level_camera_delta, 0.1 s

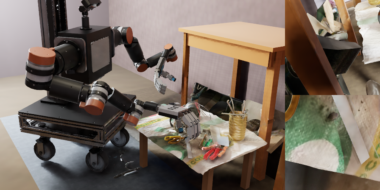R 215 775 1554, 8 99 -12, -35 14 93, 76, tips -101 -53 143, -124 -147 145, -94 -160 142, -68 -178 139. L 210 729 2291, 89 33 -30, -33 2 -95, 145, tips -104 35 147, -157 205 127, -127 222 126, -95 235 127. Camera 854, 0 34 94, 100 0 0

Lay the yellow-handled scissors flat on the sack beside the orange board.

R472503507506496506538t500507503i484477497m484477499r485476499 Lm500500500
